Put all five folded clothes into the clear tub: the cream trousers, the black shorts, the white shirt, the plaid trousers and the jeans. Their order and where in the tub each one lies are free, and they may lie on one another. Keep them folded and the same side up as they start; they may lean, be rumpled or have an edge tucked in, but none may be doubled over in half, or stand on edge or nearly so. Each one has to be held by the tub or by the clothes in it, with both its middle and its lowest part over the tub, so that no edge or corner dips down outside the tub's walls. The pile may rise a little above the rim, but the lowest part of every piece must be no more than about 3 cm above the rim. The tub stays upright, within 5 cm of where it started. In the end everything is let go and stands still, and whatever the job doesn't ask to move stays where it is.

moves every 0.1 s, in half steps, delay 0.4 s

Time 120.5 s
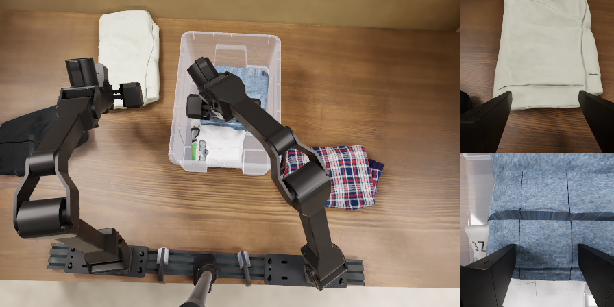C571 R498713353504595530600499492056 L422705364499580560599495509064

R503520492494500496487
R505524492494500496487
R503520490494500496487
R503520492494500498487
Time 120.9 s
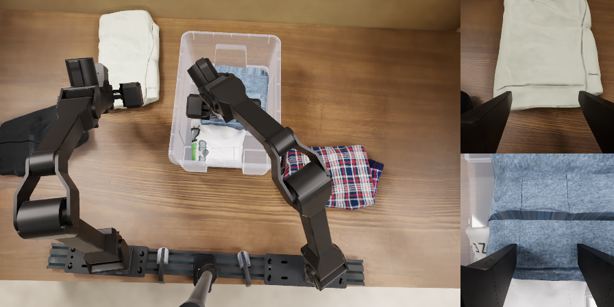C571 R498713353503595531600499492053 L422705364499580560599495509064

R505520492494500498487
R509520491494500496487
R507520491494500496494
R507520491494500494487
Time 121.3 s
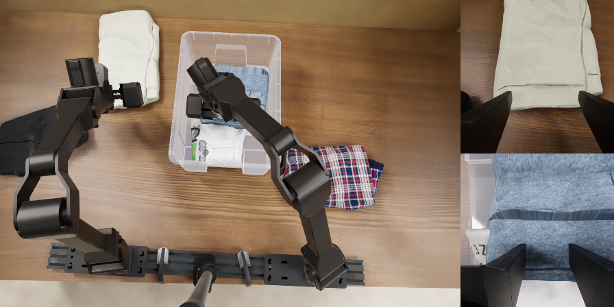C571 R498713353503595532600499492034 L422705364499580560599495509064

R509522491494502494494
R509522491494500496494
R507508491494500496494
R507498491494500496504
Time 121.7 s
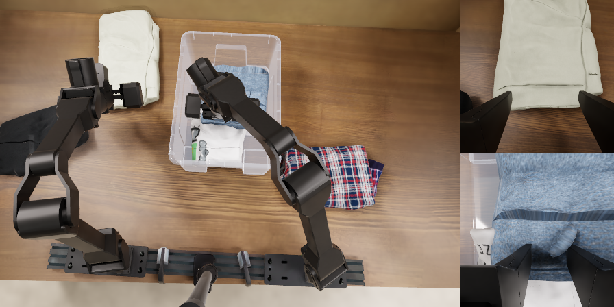C571 R497713354502595532600500492028 L422705364499580560599495509064

R507490491494500496500
R506482494
R504476498
R500484500
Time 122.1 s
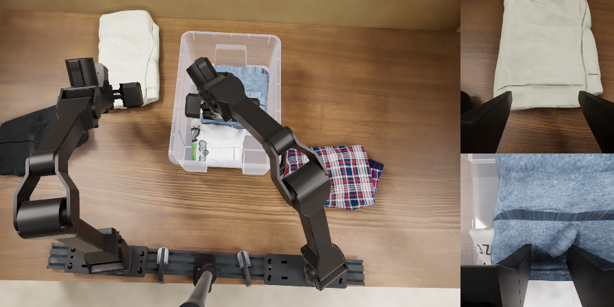C571 R498713353503595530600499492027 L422705364499580560599495509064

R500482500500500500504
R500476500
R500470500500500500492
R500468500502500500490
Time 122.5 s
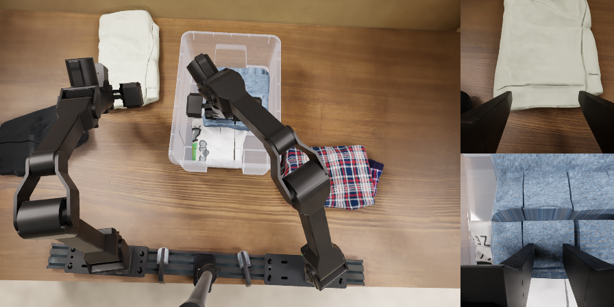C571 R499710352505596526600497492024 L422705364499580560599495509064

R500478500502500500495
R500492502
R500500500
R500500500
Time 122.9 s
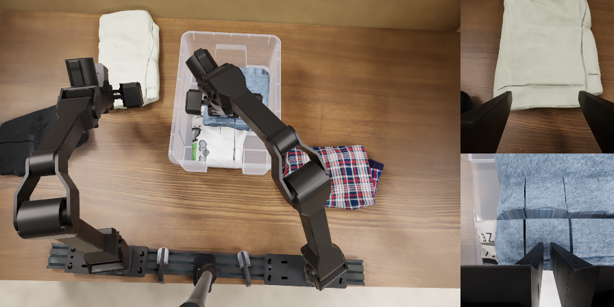C571 R499706352505596526600497492003 L422705364499580560599495509064

hold
hold
hold
hold
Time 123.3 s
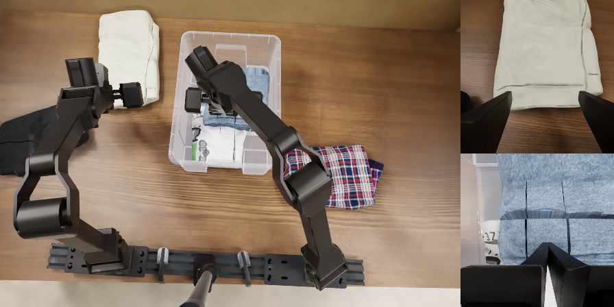C571 R499704352505596527600497492000 L422705364499580560599495509064

R506510500494498500540
R510522499488498501540
R508520499490498501540
R502512500496498500540
R498508500500498500526
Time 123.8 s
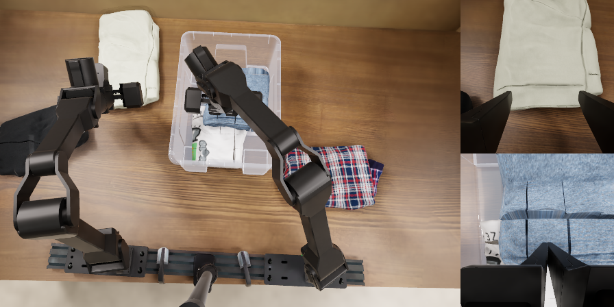C571 R499704352505596527600497492005 L422705364499580560599495509064

R500516500500500500513
R500520500
R500522498
R498518500
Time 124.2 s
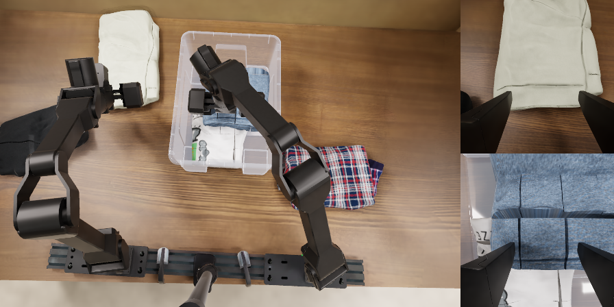C571 R500707352505598522600497493068 L422705364499580560599495509064

R498514500
R500514500
R502516500
R500516498
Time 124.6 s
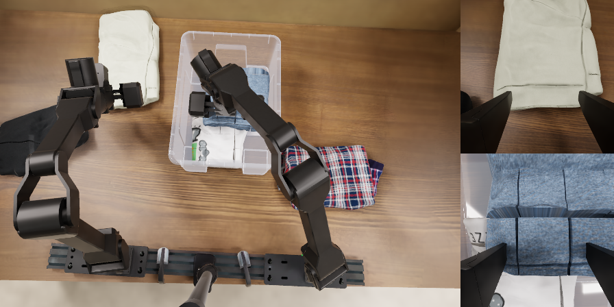C571 R500711352505598522600497493074 L422705364499580560599495509064

R500516498
R500516498
R502516498
R502518496
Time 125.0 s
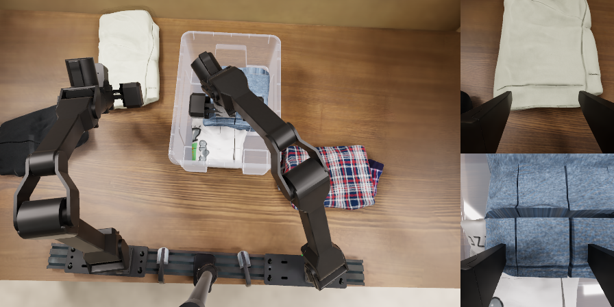C571 R500712352504597522600497493074 L422705364499580560599495509064

R502518496
R502520496
R502522496
R502526494
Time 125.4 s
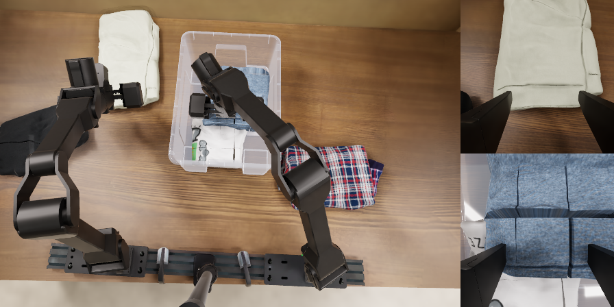C571 R500713352504597523600498493074 L422705364499580560599495509064

R502526494
R504530494
R502530494
R501530492
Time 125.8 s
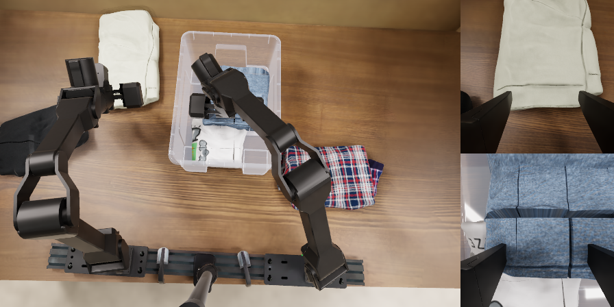C571 R500713352503597525600498493073 L422705364499580560599495509064

R504524494
R504522494
R504522494
R504520494
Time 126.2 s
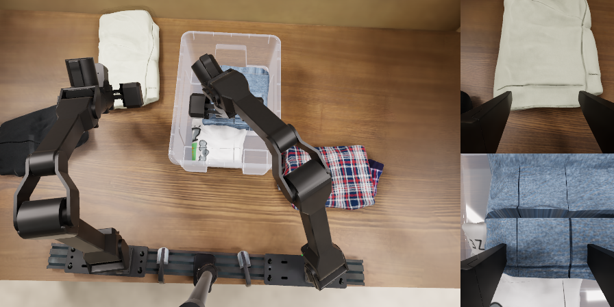C571 R500713353503597526600499493073 L422705364499580560599495509064

R504520494
R504520494
R502520494
R504520494
R504520494
R504520494
R502520494
R503522492
R502520494
R504520494
R504520494496500498494
R502520494496498498494
R501516492496500498487
R501526488492500497487
R501522488492500497488
R503518490
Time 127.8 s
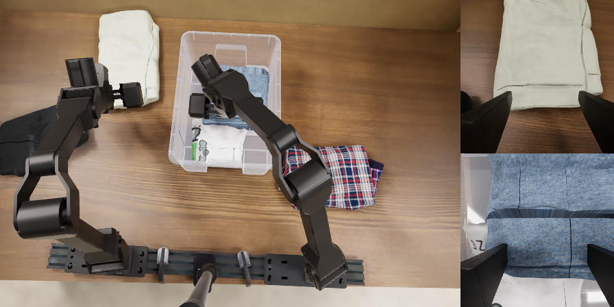C571 R500713353503596526600499493070 L422705364499580560599495509064

R497516486494500500500
R499516488
R499518490
R499518490494500498500
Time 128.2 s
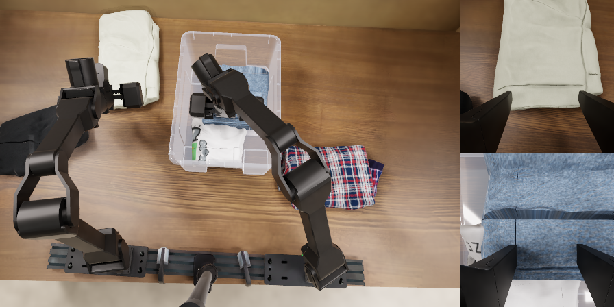C571 R501713353504596526600497493050 L422705364499580560599495509064

R499518490
R499516492
R501518492
R499516490
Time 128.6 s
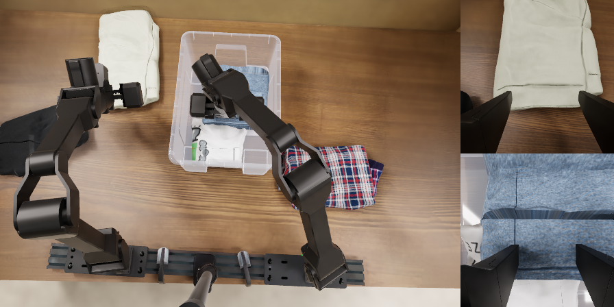C571 R501713353504596526600497493050 L422705364499580560599495509064

R499518490
R499518490494500498500
R501516492
R501518490
R499518490
R499516490
R499518492494498498500
R499518492494498498500
R499516492
R501518490
R501518490
R501518490494500500494
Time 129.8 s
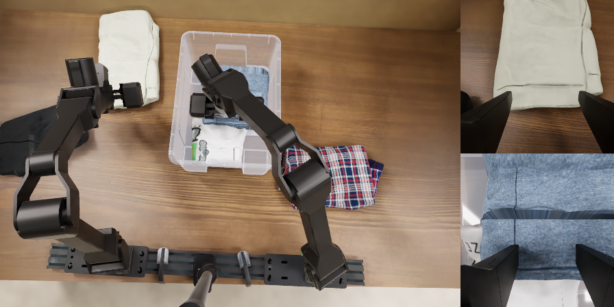C571 R501713353505596526600497493050 L422705364499580560599495509064

R499518490494500498494
R499516492494500498487
R499518490494498498487
R501516492496500500495
R505518490
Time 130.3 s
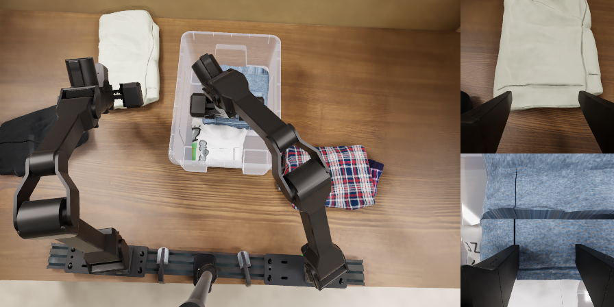C571 R501713353504596526600497493048 L422705364499580560599495509064

R505516492
R503518492494500496500
R503516492494500496500
R503514492
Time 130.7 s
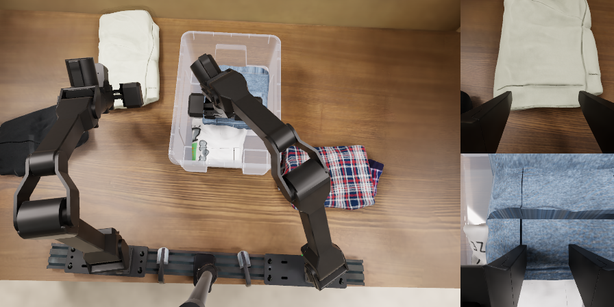C571 R499714353503596526600499493036 L422705364499580560599495509064

R505514492
R506514494
R506514494
R504514494
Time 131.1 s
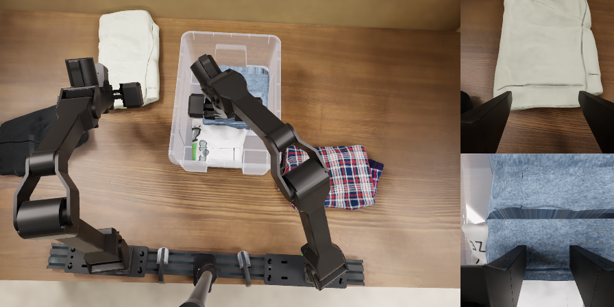C571 R499714353503597526600499493036 L422705364499580560599495509064

R504512494
R503514492
R503514492
R506514494
R506514494
R504514494
R503514492
R505514492
R506514494
R503514492
R503514492496500498494
R504514494496500498494
R504516494496500498494
R505514492496500498504
R505514492
R506514494
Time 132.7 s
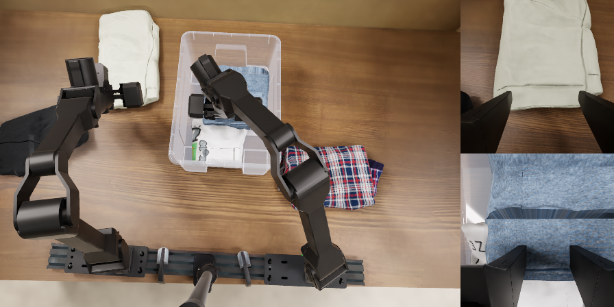C571 R499714353503597525600499493035 L422705364499580560599495509064

R506514494
R506514494
R506512494
R504512494
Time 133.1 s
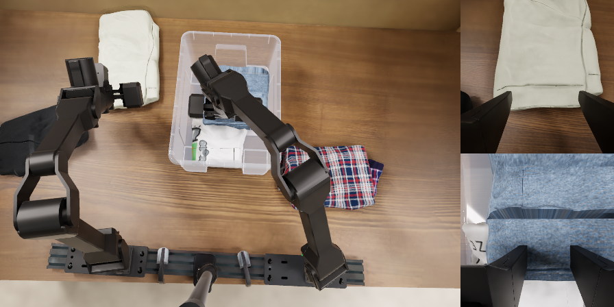C571 R499714353502597526600499493034 L422705364499580560599495509064

R506514494
R503514492
R503514492
R503514492
R505516492
R506512494
R506514494
R503514492
R506514494
R503514492
R503514492
R506514494
R506514494
R503514492
R504512494
R503514492
R503514492496500496514
R503514492496500496506
R503514492
R504512494
R504510496
R504510494
R504508496
R504512496
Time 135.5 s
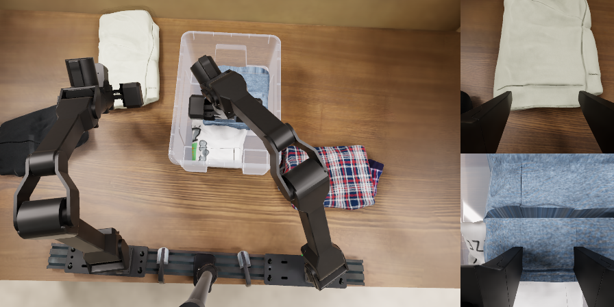C571 R500715352503597525600498493041 L422705364499580560599495509064

R502516494
R504516494
R504512496
R502512494
R502512494
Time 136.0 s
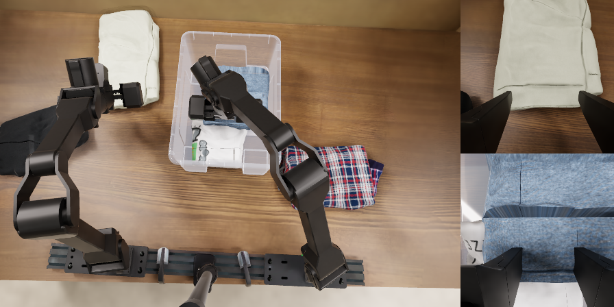C571 R500715352504597524600498493040 L422705364499580560599495509064

R504512494
R504510496
R504510496
R504512496
R504512494
R502510494
R502510494
R504510496
R504510496
R504512496
R504512494
R502510494
R504514494
R504518494
R504522494
R502520494
R504518494
R505518492
